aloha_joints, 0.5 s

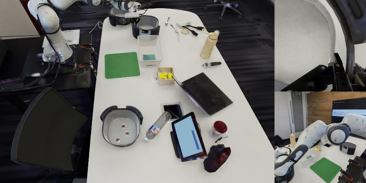R joints 35 75 5 -59 -18 138 -26, 622 458 68, 16 -5 -99, -95 27 -17, 7. Camera 443 -1034 1120, 7 55 -83, 99 -13 0
[0.612, 1.311, 0.079, -1.031, -0.319, 2.412, -0.449, 0.08]

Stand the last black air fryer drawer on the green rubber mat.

[0.611, 1.309, 0.080, -1.039, -0.316, 2.418, -0.449, 0.41]
